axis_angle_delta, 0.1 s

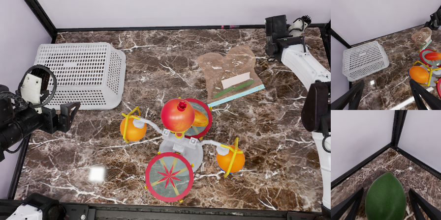R 640 -399 35, 55 -60 -58, -73 -69 1, 95. L 269 313 291, 75 -28 -59, -35 -94 0, 93. Camera -6 -5 850, 41 8 -91, 4 -100 -7

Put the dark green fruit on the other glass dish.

right position: 0.0 0.4 -0.6; rotation: 0.25 0.59 0.77 2.5; gripper: 9.5
left position: 0.0 0.0 0.0; rotation: -0.20 -0.83 -0.52 0.1; gripper: 9.4
